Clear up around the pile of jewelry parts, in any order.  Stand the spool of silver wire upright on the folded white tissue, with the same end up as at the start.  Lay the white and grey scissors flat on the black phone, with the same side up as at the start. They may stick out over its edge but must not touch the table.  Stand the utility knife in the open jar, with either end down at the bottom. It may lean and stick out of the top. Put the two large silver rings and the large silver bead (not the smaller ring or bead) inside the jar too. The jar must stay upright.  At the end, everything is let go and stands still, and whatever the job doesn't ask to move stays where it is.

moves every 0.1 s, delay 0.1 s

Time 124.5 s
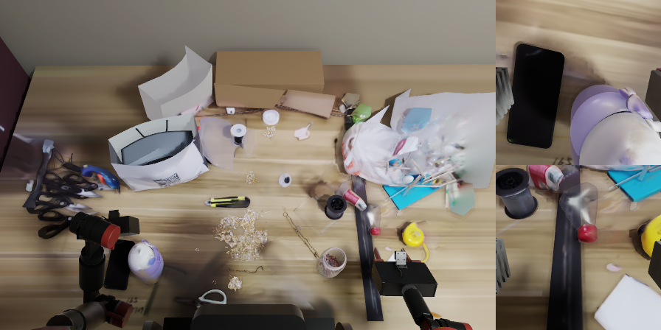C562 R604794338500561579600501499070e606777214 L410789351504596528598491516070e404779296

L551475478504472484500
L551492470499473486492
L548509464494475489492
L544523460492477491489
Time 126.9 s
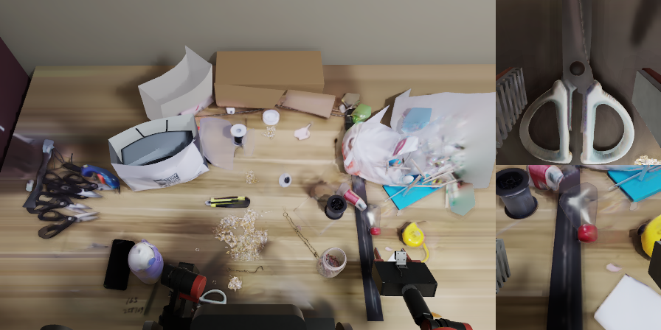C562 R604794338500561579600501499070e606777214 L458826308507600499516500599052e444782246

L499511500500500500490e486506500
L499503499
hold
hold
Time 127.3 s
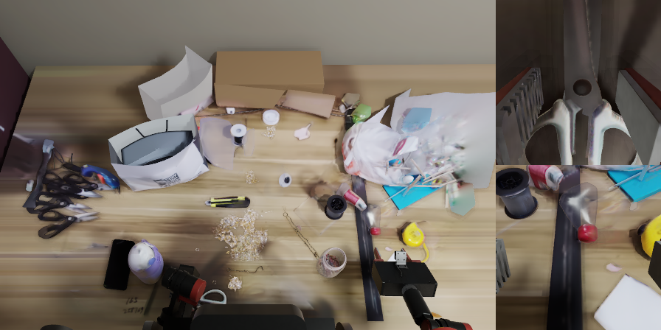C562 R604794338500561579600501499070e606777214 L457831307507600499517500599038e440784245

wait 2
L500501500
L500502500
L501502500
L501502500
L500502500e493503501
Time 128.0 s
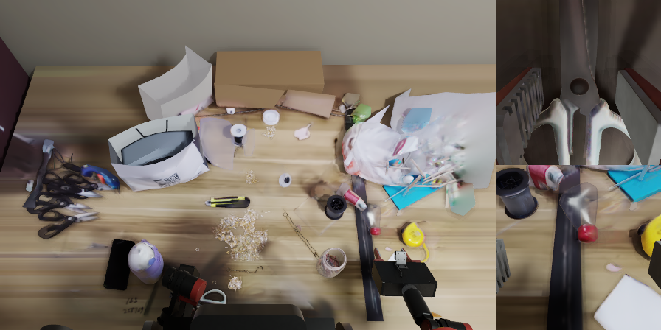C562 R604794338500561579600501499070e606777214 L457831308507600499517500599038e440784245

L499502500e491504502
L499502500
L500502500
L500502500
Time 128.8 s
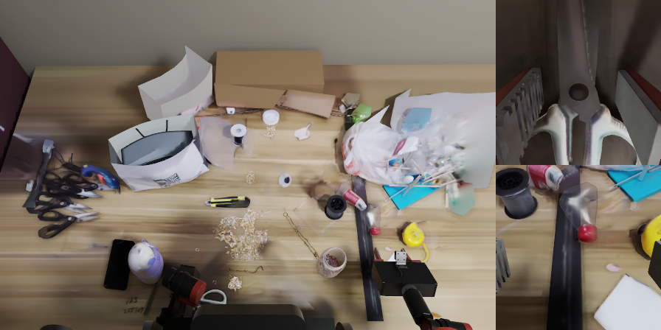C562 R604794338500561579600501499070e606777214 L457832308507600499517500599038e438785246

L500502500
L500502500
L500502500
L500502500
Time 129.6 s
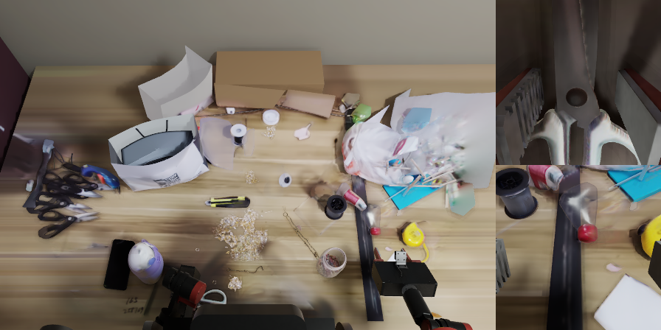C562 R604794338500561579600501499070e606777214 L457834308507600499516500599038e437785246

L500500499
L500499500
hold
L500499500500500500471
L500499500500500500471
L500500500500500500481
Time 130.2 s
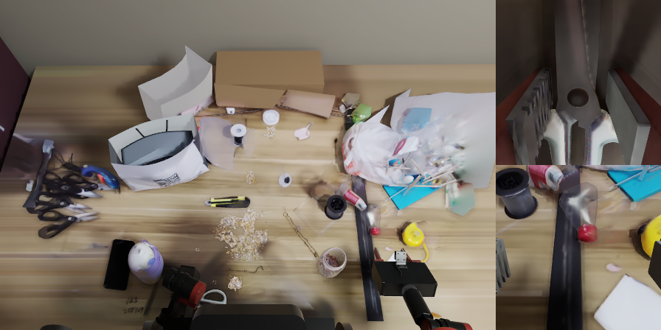C562 R604794338500561579600501499070e606777214 L457834308507600499516500599025e436785246

L499500500500500500489
L500500500500500500489
L500500500500500500489
L498493503
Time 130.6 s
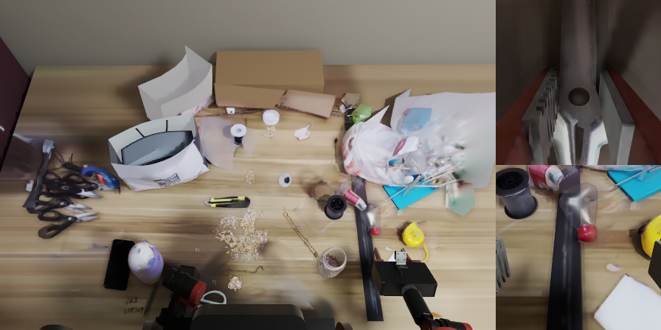C562 R604794338500561579600501499070e606777214 L457833308507600499516500599021e437785246

L496487506
L494478521502502500490
L493469535505504500490
L495467546508506499490
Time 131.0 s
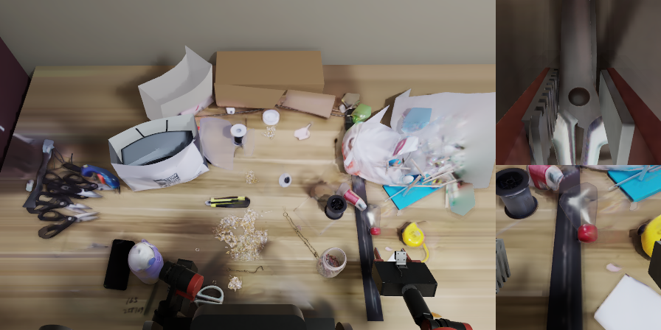C562 R604794338500561579600501499070e606777214 L455827313506600500519499598021e438785253

L497468554511508499490
L497468557511508499490
L496468557511508499490
L490469557512509499490
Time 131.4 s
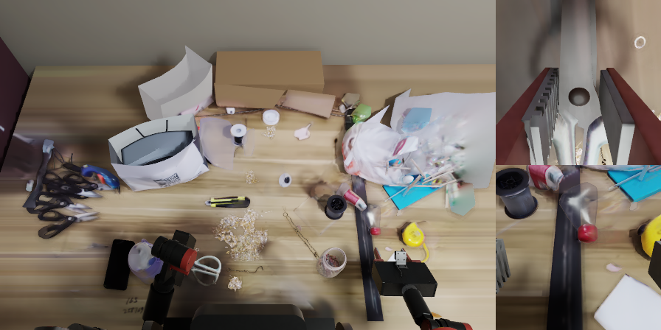C562 R604794338500561579600501499070e606777214 L454813336509599514530484594021e437784272

L485471557512510500490
L474476553513512501490
L465482549513514502490
L454490542511517505490
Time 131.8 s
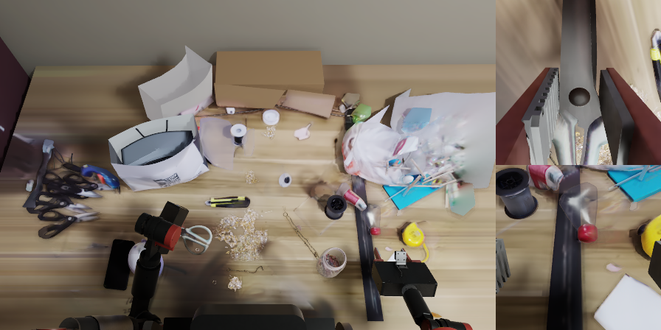C562 R604794338500561579600501499070e606777214 L445802359513595530546468583020e429781287

L447496535511519508490
L442503526510518509490
L440508520509518509490
L440510516508517508490
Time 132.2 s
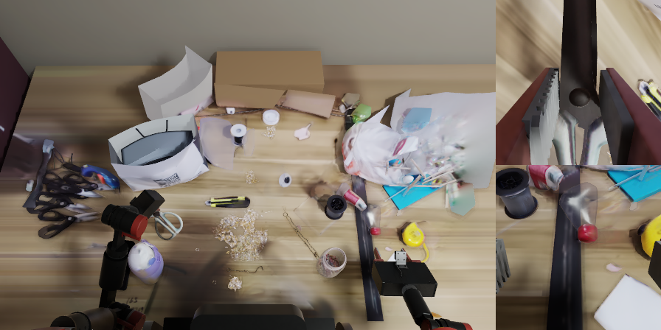C562 R604794338500561579600501499070e606777214 L423801373512590541571463560020e407782291

L438511515508517507490
L446512510508516507490
L450513504508516507490
L467512495501513506490
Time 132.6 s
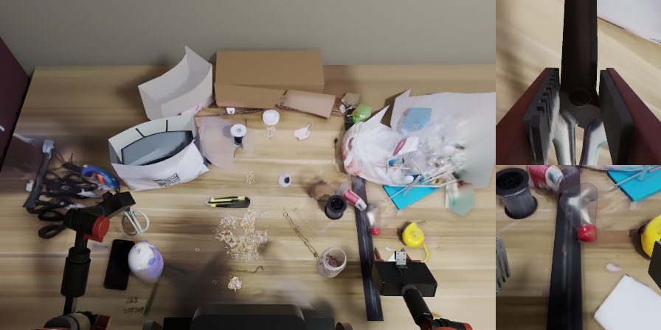C562 R604794338500561579600501499070e606777214 L399806378514586549588466534020e386781285

L482511488495510506490
L489515475484513508490
L493519463473515511490
L498520456471516512490
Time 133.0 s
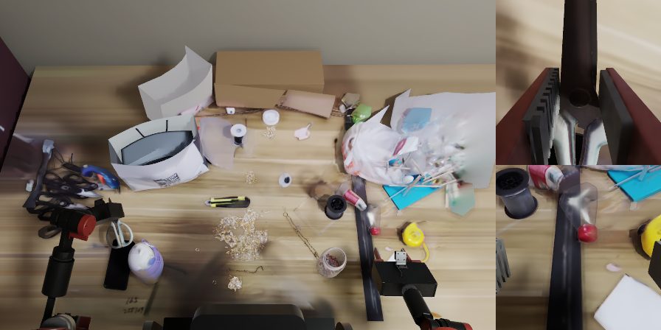C562 R604794338500561579600501499070e606777214 L391813369512594531596481520020e375777284

L502520452472516512490
L502521467481510508490
L501521482489506504490
L501519491495503502490
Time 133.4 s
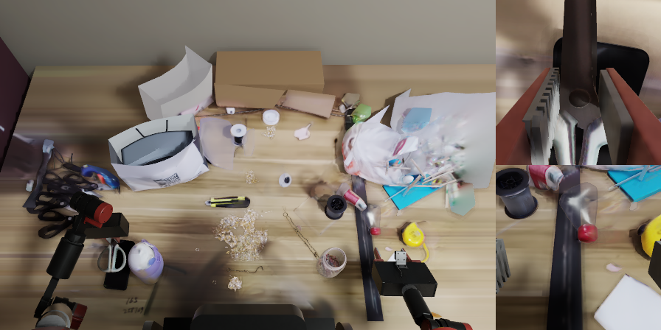C562 R604794338500561579600501499070e606777214 L391822353501600495600499505020e373772293

L501517497
L500510499
L500503499
hold
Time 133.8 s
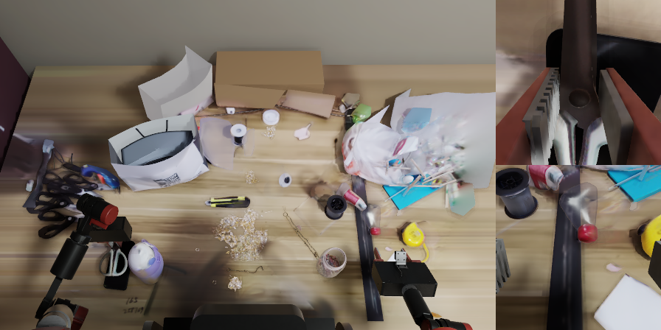C562 R604794338500561579600501499070e606777214 L391827352500600493600501504020e374773292

hold
L501502500
L501504500
L501505500
L502506500
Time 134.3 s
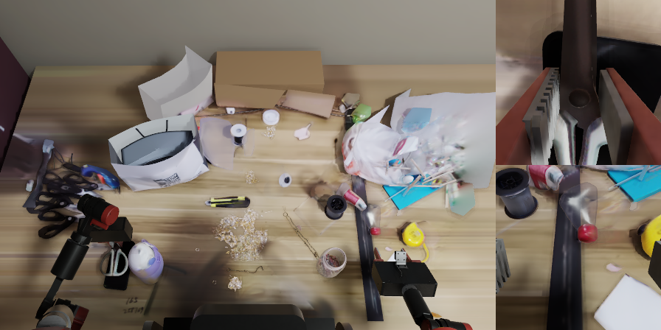C562 R604794338500561579600501499070e606777214 L391828352500600493600501504020e374773292

L501503500500500500514
L500501500500500500514
L500500500500500500509
hold
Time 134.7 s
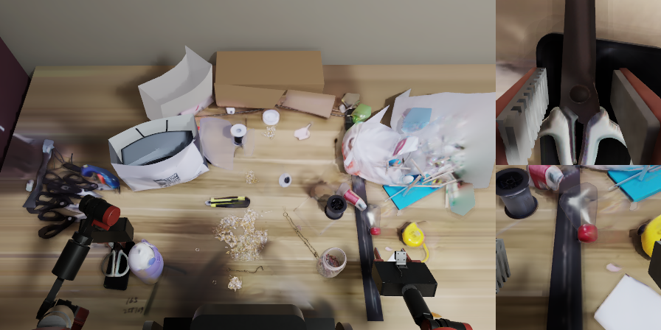C562 R604794338500561579600501499070e606777214 L392829352500600493600501504033e374773292

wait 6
L499493500
L498485500
L497470500
L496458501
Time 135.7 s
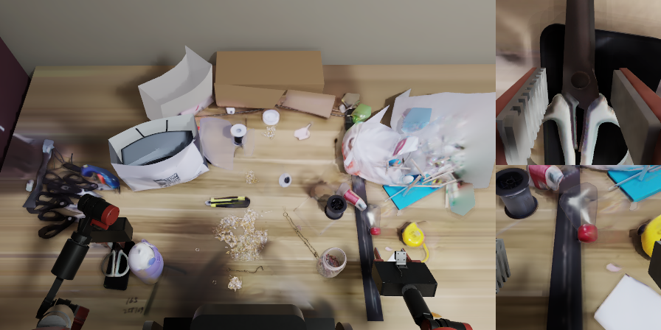C562 R604794338500561579600501499070e606777214 L391825351500600492600501503033e374773293

L497467501
L499479500
L499489500
L500497501
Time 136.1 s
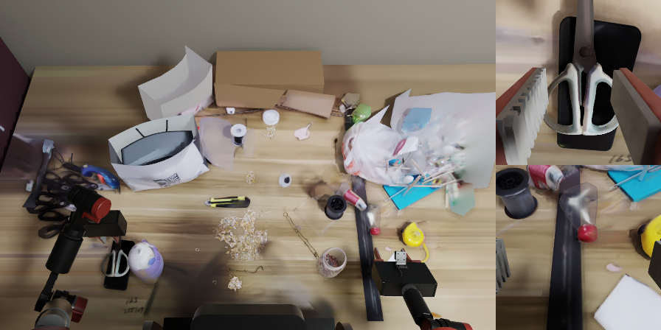C562 R604794338500561579600501499070e606777215 L391813352500600492600501503033e374770297

hold
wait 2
R497501507500503500500
R495503514500505500500
R488506530500511500500
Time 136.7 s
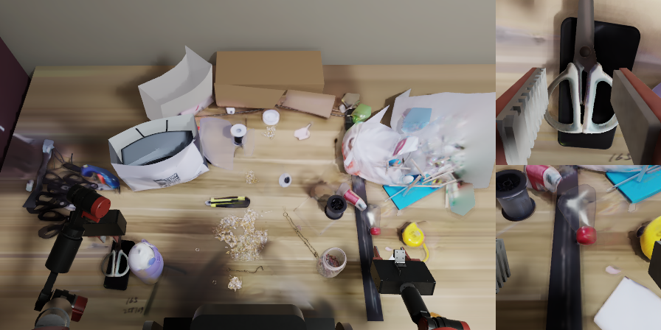C562 R603794340503561579600500496070e601779219 L390813352500600493600501503033e373770297

R482508544499517500500
R473507551499521500500
R466506552500522500500
R460503549501522499500
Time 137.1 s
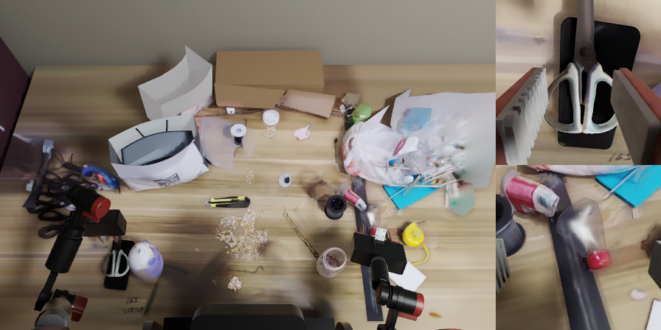C562 R595799358524562574595499470070e573784240 L390813352500600493600501503033e373770297

R455499547502522498500
R451507536503522497500
R451515526504523497500
R457526510504520496500e494492541
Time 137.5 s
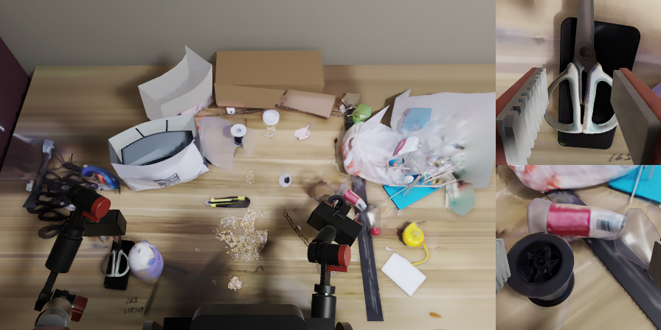C562 R576803375550559563578500438070e547774259 L390813352500600493600501503033e373770297

R464534498503517496500e506498539
R479526495502512496500
R488516496501507497500
R495506499501503499500
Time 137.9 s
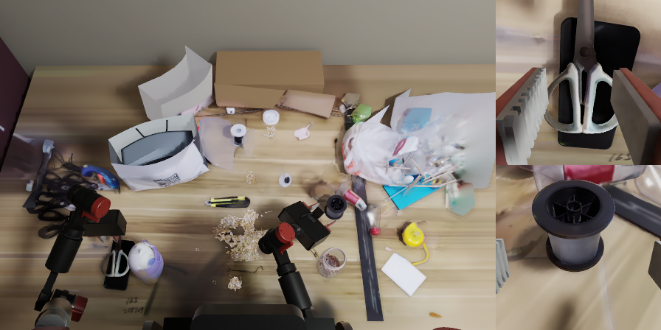C562 R563814375566554552562500421070e545771273 L390813352500600493600501503033e373770297

hold
hold
hold
hold
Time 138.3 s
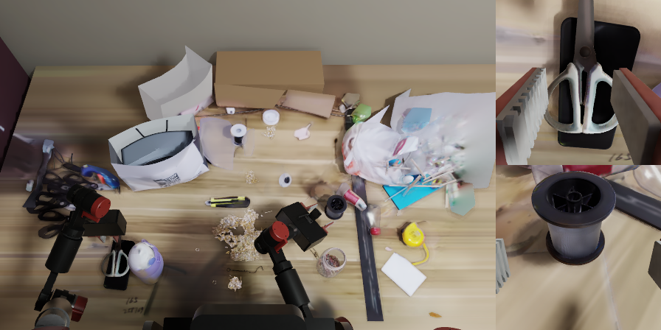C562 R563815375567553551560500420070e546770275 L390813352500600493600501503033e373770297

R505505505
R511510510
R518516516
R522520519
R523519518
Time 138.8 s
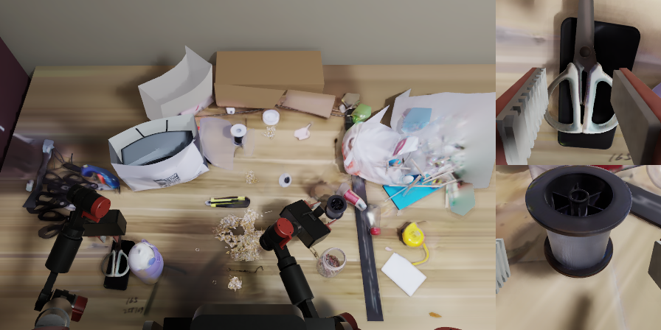C562 R567820380567553551561500421070e549771279 L390813352500600493600501503033e373770297

R521517517e519505519
R518514514e517504517
R515510512
R508505506500500500470
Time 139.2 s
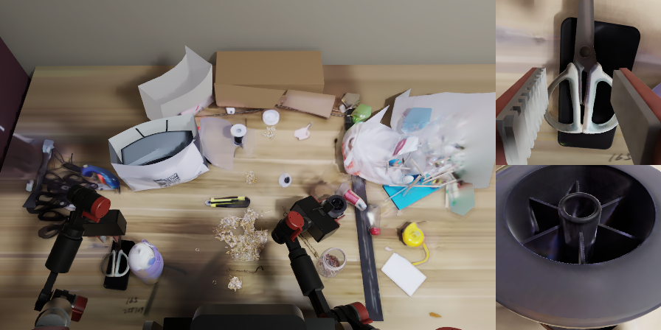C562 R576827386567553551561500421070e555773286 L390813352500600493600501503033e373770297

R502501502500500500470
R500500500500501500479
R500500500500500500489
R500500500500500500489
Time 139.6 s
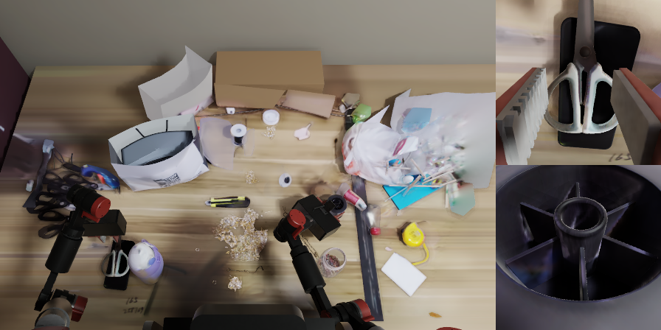C562 R577828387568553551561500420053e556773287 L390813352500600493600501503033e373770297

R500500500500500500489
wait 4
R499493499
R497486497
R493471490500497500490
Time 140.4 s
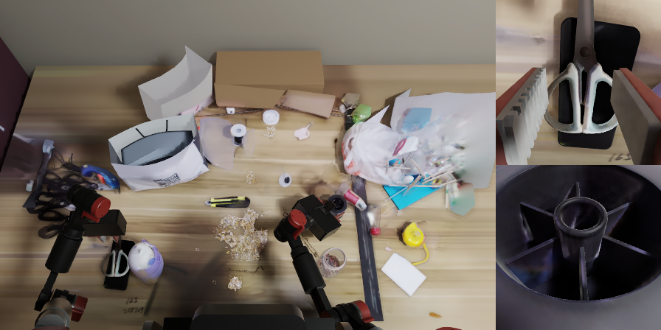C562 R577827387567554551560500420053e556773285 L390813352500600493600501503033e373770297

R491458483500494500490
R494459474501489501490
R499464467500485501490
R515479462500486500490e515517438
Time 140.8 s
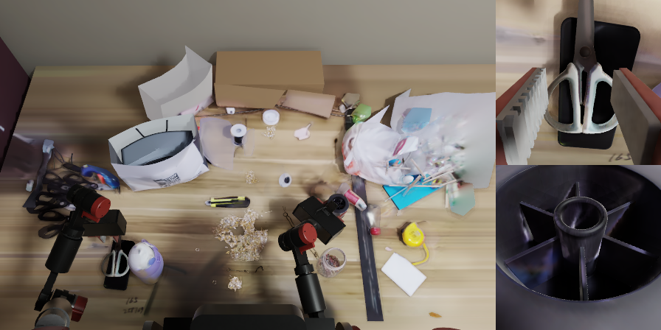C562 R575810379560554559571499429053e554777268 L390813352500600493600501503033e373770297

R529494459500488500490e529517441
R540499457500488500490
R542504455499488500490
R545502456500488500490
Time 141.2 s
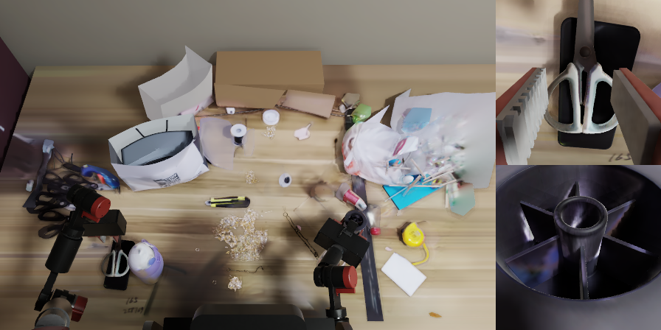C562 R587806362547554570583500444053e566782242 L390813352500600493600501503033e373770297

R545501457500488500490
R546502457500487500490
R547505457500487499490
R548515466500488499490
